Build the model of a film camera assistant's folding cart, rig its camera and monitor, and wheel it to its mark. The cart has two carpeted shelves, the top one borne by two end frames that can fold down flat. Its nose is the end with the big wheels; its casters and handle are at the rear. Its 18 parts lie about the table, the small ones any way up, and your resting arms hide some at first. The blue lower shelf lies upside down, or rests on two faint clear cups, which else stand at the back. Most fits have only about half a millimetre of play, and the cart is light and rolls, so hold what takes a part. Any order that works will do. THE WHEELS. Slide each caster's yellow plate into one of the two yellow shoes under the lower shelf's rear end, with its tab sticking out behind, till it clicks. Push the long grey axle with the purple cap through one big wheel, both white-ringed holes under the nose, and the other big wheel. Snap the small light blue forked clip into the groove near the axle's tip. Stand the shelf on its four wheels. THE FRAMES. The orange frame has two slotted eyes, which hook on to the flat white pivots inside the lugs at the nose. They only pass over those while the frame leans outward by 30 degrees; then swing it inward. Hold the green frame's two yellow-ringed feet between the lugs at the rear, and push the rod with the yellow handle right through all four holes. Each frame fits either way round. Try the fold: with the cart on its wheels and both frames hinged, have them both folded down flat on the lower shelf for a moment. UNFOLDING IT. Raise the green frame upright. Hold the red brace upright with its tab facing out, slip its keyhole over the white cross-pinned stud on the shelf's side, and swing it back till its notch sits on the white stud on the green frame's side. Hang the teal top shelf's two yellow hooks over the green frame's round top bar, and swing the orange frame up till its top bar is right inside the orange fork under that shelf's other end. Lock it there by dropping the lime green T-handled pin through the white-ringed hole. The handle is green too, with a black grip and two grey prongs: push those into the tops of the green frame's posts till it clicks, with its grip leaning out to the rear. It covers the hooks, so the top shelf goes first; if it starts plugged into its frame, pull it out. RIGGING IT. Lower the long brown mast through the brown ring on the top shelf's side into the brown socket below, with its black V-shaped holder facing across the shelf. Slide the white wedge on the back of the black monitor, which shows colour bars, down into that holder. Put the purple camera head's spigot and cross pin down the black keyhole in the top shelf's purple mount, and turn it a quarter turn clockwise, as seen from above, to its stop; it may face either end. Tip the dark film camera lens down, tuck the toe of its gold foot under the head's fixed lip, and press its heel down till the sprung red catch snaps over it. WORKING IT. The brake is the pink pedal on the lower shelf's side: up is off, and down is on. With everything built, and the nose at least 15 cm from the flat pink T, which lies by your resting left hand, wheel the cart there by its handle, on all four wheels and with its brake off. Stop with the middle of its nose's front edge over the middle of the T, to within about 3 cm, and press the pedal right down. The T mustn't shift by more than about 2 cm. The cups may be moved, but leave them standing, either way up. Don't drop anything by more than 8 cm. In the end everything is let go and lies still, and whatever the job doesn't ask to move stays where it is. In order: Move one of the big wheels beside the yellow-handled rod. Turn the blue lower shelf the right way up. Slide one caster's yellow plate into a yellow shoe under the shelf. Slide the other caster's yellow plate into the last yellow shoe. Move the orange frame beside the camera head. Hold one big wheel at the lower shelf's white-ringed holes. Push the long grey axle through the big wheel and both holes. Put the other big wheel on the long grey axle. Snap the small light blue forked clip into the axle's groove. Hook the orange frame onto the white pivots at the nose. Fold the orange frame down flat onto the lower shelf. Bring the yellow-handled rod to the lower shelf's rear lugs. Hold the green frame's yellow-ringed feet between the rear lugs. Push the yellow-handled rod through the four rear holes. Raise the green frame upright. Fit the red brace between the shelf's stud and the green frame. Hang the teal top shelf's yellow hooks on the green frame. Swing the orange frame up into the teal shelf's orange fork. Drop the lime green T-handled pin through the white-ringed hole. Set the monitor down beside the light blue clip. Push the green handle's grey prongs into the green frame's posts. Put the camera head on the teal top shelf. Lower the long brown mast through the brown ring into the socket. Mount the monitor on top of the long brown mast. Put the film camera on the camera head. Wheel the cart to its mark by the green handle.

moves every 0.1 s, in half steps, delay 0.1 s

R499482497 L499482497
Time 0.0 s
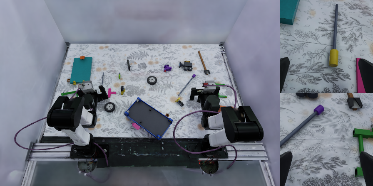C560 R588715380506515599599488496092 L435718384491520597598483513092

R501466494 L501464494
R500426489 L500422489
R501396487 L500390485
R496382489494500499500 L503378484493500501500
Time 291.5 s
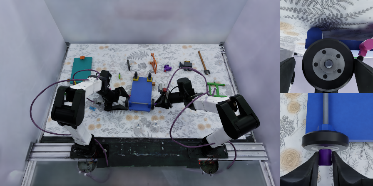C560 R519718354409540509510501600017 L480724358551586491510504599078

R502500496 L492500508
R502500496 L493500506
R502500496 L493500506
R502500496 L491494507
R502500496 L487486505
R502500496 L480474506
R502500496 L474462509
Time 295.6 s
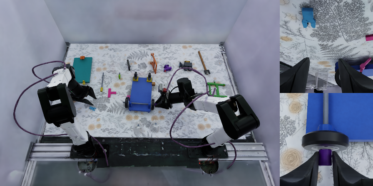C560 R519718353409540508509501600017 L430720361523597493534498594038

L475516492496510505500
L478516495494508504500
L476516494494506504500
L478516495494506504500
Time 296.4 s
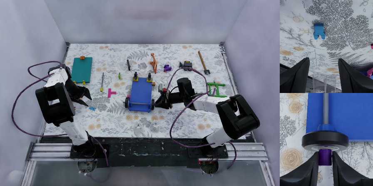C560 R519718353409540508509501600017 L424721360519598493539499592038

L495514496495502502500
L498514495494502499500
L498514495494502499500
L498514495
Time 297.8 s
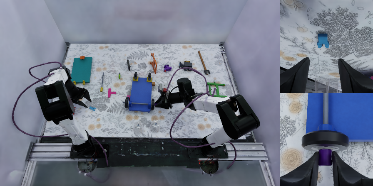C560 R519718353409540508509501600017 L422725360519598490539502592038

L507538494
L506536496
L505528498501496498500
L506526496
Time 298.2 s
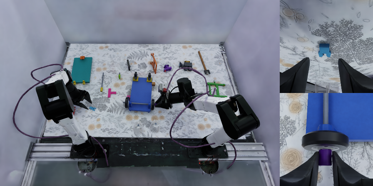C560 R519718353409540508509501600017 L422730359519598490539502592038

L506526496
L509528495
L509528495
L509522495
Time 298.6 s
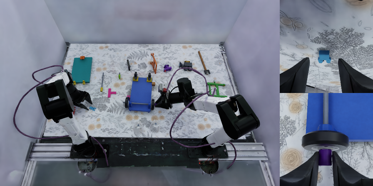C560 R519718353409540508509501600017 L423732359519598490539502592038

L508516497
L508512497
L509510495
L509510493
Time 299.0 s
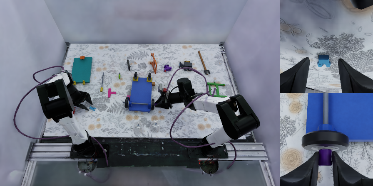C560 R519718353409540508509501600017 L422733359518598491539501592038

L508508492
L507508494
L505504498
L504502500
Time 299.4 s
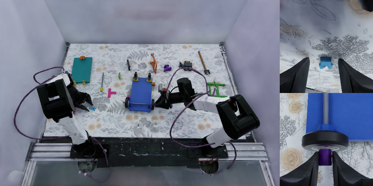C560 R519718353409540508509501600017 L423734358519598490538502592038

hold
hold
hold
hold
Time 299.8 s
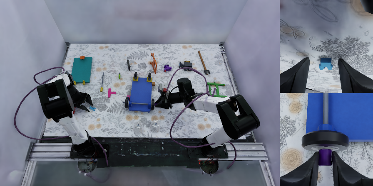C560 R519718353409540508509501600017 L423734358519598490537502593038

L502498501501502498462
L502498501501502498462
L500498500501502498475
L500500500500502500487
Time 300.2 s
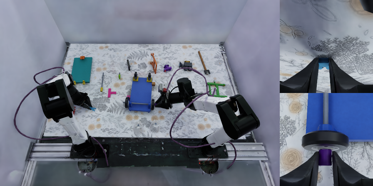C560 R519718353409540508509501600017 L423734358520598490537502593013

L500500500500502500487
L500500500500502500487
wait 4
L500480500
L500462500
L523430503
L543402508
L568388510506508496490
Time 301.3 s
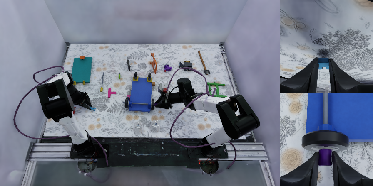C560 R519718353409540508509501600017 L425730358520597488539503592013

L588388508506516492490
L575418502503524482490
L559446495501532477490
L536468492502536475490
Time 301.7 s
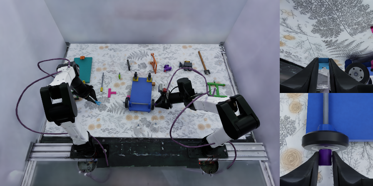C560 R519718353409540508509501600017 L437717361524597490550497586013

L527480494505544474490
L523486497507548473490
L522486499511550470490
L524484500514552469490
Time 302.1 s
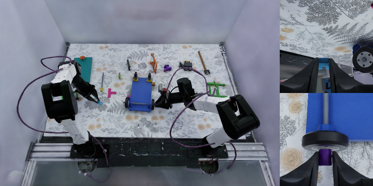C560 R519718353409540508509501600017 L440717360532593485565489575013

L526484500514552467490
L526484500516552468490
L528486501517550466490
L528484501520548465490
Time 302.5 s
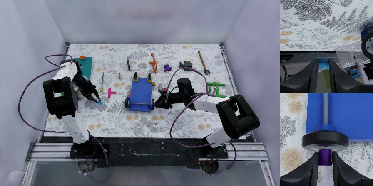C560 R519718353409540508509501600017 L443716361541589482578475557013

L528484501522548464490
L528484501522548464490
L528482501525546463490
L528482501525546463490
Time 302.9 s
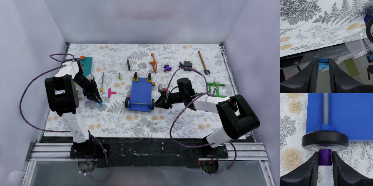C560 R519718353409540508509501600017 L446716361550584479584459536013

L528482501526544461490
L530482502528542460490
L532482503528542460490
L532482503531540459490
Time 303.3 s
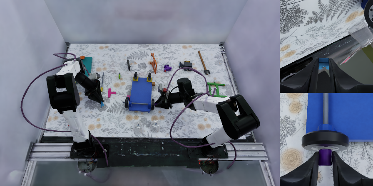C560 R519718353409540508509501600017 L449715360558578478581443514013

L532482503533540460490
L531482505534538458490
L531482505534536458490
L531482505536534457490
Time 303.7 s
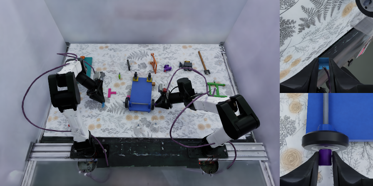C560 R519718353409540508509501600017 L452715360566571476571430490013

L533480505536532457490
L533478505538530458490
L533480504538530458490
L533480504541528457490
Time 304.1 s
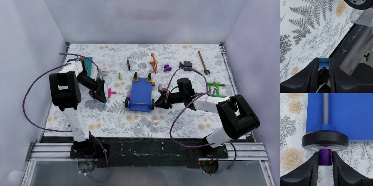C560 R519718353409540508509501600017 L455714360574563477556424468013

L533482504541526457490
L534482502541524457490
L536484498541522457490
L537484496541520457490
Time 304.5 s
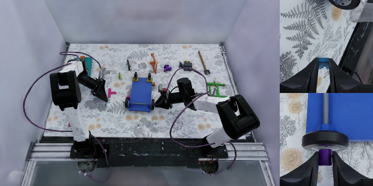C560 R519718353409540508509501600017 L458713361580555479537425445013

L537484496541518457490
L536482498542516457490
L536484498542514457490
L536484498543512460490
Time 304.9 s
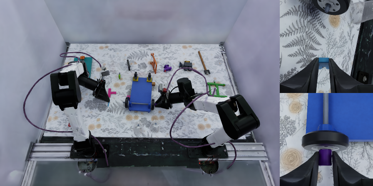C560 R519718353409540508509501600017 L461712360587546481519434428013

L535482500545510461490
L540480502545508461490
L546478505547508462490
L559472506543508466490
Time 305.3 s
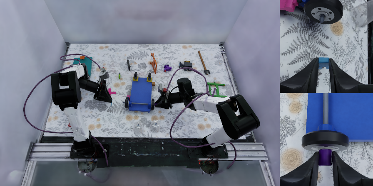C560 R519718353409540508509501600017 L464712360592536484505449414013

L563470505536508472490
L560468507530504476490
L552468510526502481490
L536470511522498485490
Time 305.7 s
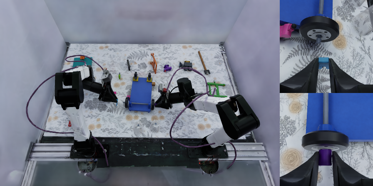C560 R519718353409540508509501600017 L472711359594529482495460408013

L532468512519496486490
L528470510516496489490
L528470506513496490490
L528470506510498491490
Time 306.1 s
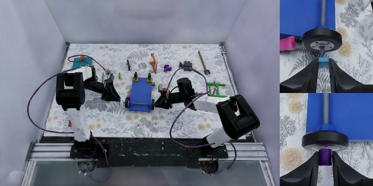C560 R519718353409540508509501600017 L475710360594529483493468406013

L529470504508498491490
L528470506507498490490
L523472503504496491490
L518470503504494491490
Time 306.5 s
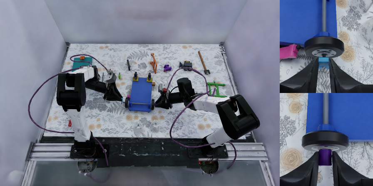C560 R519718353409540508509501600017 L478710360594528482491471405013

L512470503503494493490
L510472502501494492490
L511472500501496492490
L511474500501496492490
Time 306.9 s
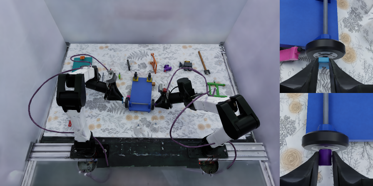C560 R519718353409540508509501600017 L478710361595528484492472404013

L509476500501496494490
L507482499
L504492500
hold
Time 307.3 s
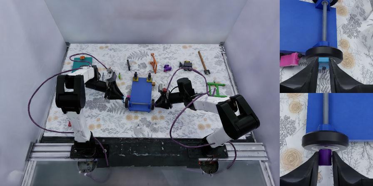C560 R519718353409540508509501600017 L479706361596525486493473404013

L500504500
L498504499
L498504499
L498504499
L498504499
L498504499
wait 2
L498504499
L500508500499500497490
L501514498498500495490
L502518496499498493490
